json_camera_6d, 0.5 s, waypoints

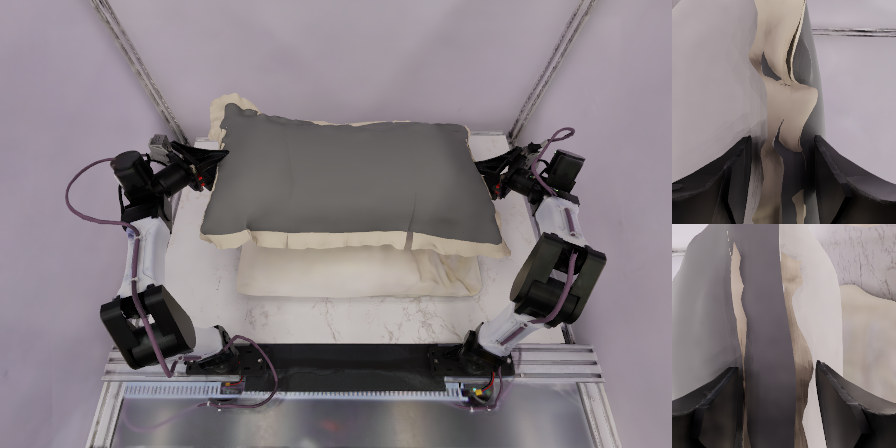R 344 -130 904, -67 -49 56, 25 56 79, 49. L -256 -147 828, 64 -62 45, 6 -55 -83, 38. Camera 977, -4 -49 -87
{"right": {"position": [0.344, -0.130, 0.904], "rotation": [0.701, -0.667, 0.252, 0.252, 0.562, 0.788], "gripper": 0.049}, "left": {"position": [-0.256, -0.147, 0.828], "rotation": [-0.764, -0.564, 0.312, 0.064, -0.547, -0.835], "gripper": 0.038}}

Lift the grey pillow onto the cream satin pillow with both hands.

{"right": {"position": [0.332, -0.050, 0.876], "rotation": [0.707, -0.643, 0.293, 0.233, 0.603, 0.763], "gripper": 0.009}, "left": {"position": [-0.268, -0.066, 0.805], "rotation": [-0.766, -0.549, 0.334, 0.062, -0.580, -0.812], "gripper": 0.000}}
